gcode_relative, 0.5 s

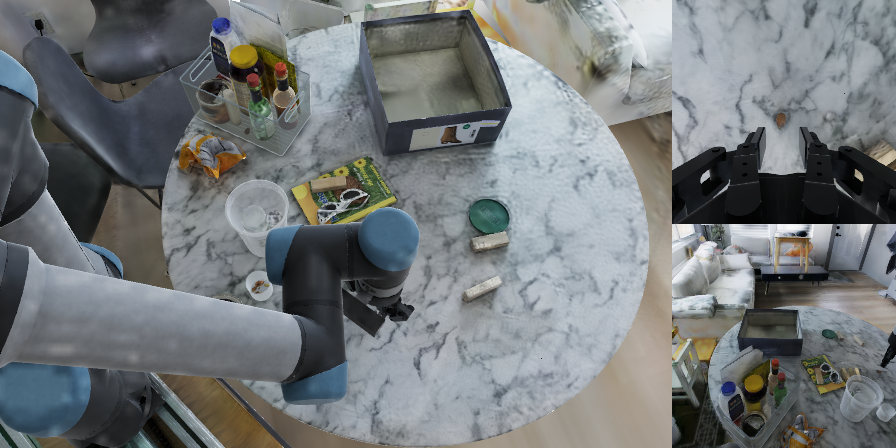R 425 -241 74, 0 0 -100, -6 100 0, 31. Camera 193 -356 885, 34 30 -89, 66 -75 0

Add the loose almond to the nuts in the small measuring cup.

G91 G1 X-0.5 Y-0.6 Z-41.7 A0.1 B0.1 C-5.7 S31.1
